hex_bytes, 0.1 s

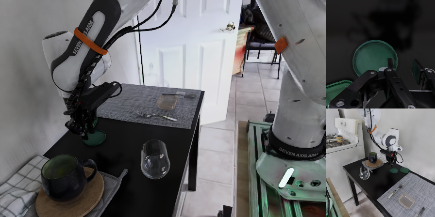R -291 482 603, 3 100 -1, -33 0 -94, 33. Camera 542, -3 54 84, 100 5 0

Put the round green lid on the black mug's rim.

800800800800800800A05
